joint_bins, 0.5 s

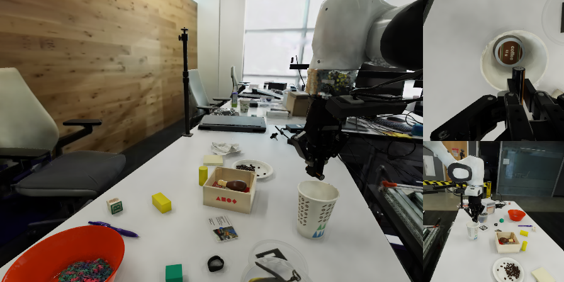R joints 6 -22 5 -161 2 139 70, 353 70 155, -1 0 -100, 85 52 -1, 14. Camera 447 580 384, 27 -90 -33, -96 -28 1

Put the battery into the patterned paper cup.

128 147 130 123 127 151 130 0
